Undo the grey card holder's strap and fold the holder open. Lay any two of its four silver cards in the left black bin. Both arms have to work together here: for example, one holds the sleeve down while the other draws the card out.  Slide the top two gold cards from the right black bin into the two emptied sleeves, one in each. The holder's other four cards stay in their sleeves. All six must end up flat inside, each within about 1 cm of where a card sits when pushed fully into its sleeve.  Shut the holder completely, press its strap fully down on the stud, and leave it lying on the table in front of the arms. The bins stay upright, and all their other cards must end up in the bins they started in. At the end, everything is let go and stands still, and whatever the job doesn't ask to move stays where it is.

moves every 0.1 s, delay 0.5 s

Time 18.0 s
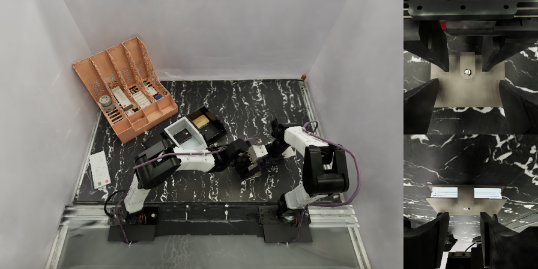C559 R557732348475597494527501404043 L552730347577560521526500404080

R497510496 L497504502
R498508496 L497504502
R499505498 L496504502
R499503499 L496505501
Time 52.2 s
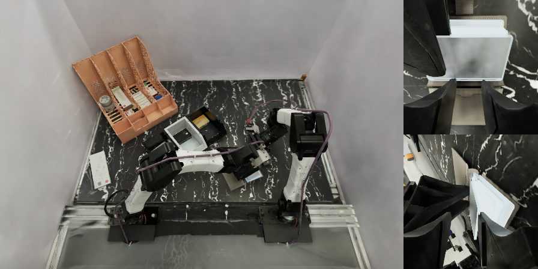C559 R548728351424556467550583523037 L543735340550584522540501408033

R476493499504502501500 L471465490
R479494500504502501500 L475471492500500499500
R474494499504502501500 L474470491500500499500
R471496500503503502500 L477469492
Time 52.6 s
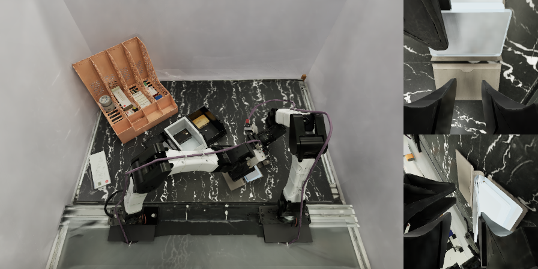C559 R546727350424556467550583523037 L535727337548585521539501408033

R469501497503503502500 L478475492500500498500
R468502498503503502500 L481477493
R477502503504503502500 L492479497501500497500
R480503507506504499500 L497483500501500497500
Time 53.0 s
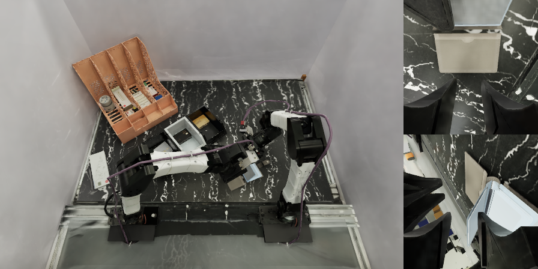C559 R540725348424556467551583525037 L527722334546587520539501408033

R482504507508504496500 L500485501501500497500
R483505505509503494500 L501485502501500496500
R486505506509502493500 L502484502501500495500
R490508509509502492500 L503484502502500495500
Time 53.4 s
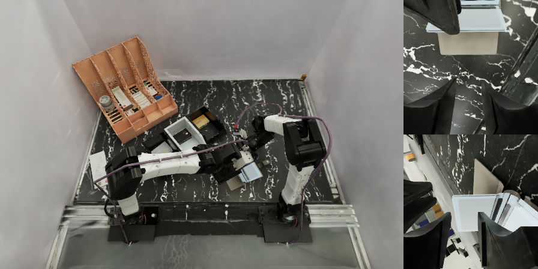C559 R533727343425557465552583523037 L521719331544588520539501408033

R492510510509503491500 L503485502502500495500
R493511508509503490500 L502488503501500496500
R493510509509502490500 L502493502
R493509510509502491500 L502498502
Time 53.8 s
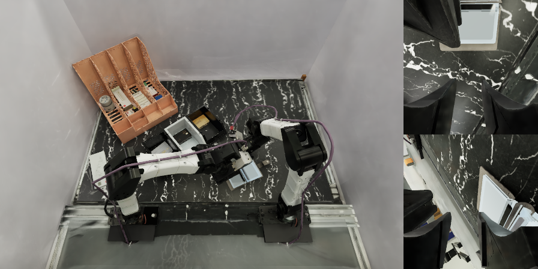C559 R528727341427560468554580525037 L520719331543588519539501408033

R495507512509502494500 L502500502
R497505512508502496500 L502500503
R498503512507502498500 L502500502
R498502512507502499500 L502500502
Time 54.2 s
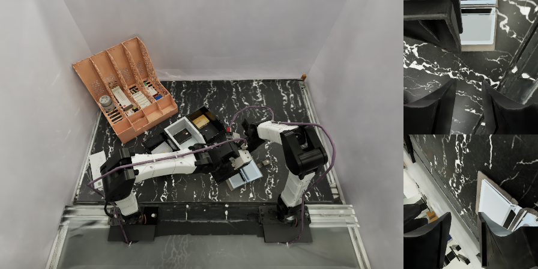C559 R526729340432566469561575527037 L521716331547586520539500408033

R497501511507501499500 L502500501
R497501511507501499500 L502500501
R498500510506501500500 L502500501
R498500507504501500500 L502500501
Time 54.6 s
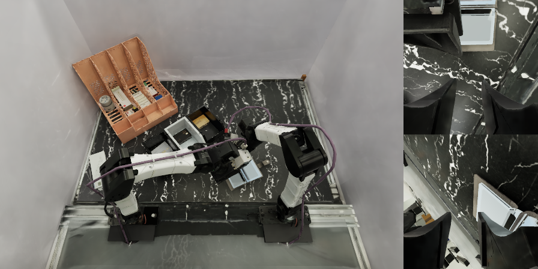C559 R526731340435570471564571528037 L520716331547586520539500408033

R499500504 L502500501
L502500501
L502500501
L502500501
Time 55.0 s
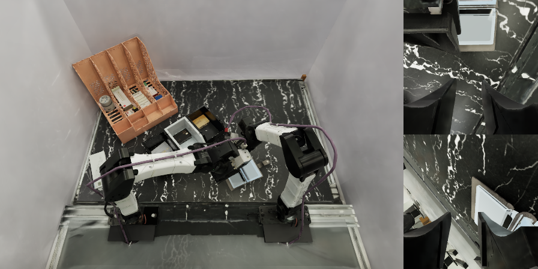C559 R526731342435572474565570530037 L520716331547586520539500408033

hold
hold
hold
hold
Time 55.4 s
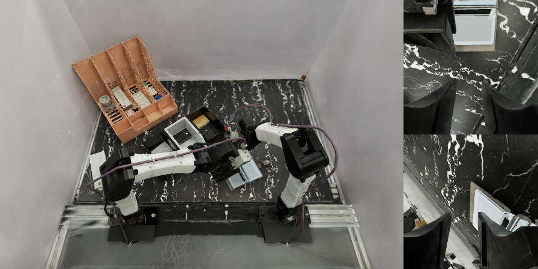C559 R525731343435572477566569531037 L521716331547586520539500408033

hold
hold
hold
hold
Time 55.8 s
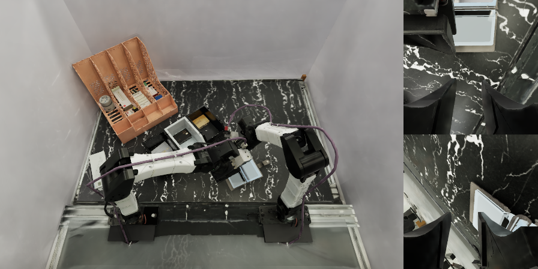C559 R525731343435572477566569531037 L521715331547586520539500408033

R505486501
R510472503
R510471505
R520472513501499503500
R530479517500499506500
R531485514498498506500
R534489513496497508500 L512501505500500502540
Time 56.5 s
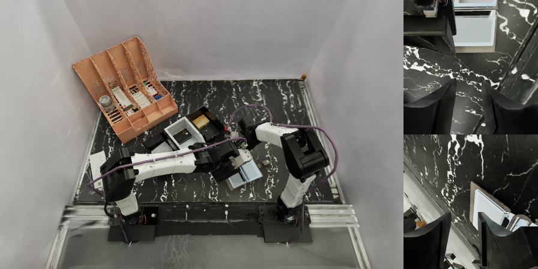C559 R526730342436572475566569530037 L521716331547586520539500408033

R534494511495495509500 L524503510499500504540
R528496509495495509500 L525504511499500505540
R531502510495497510500 L523509510497500507522
R531506510496496511500 L518511508497500509517
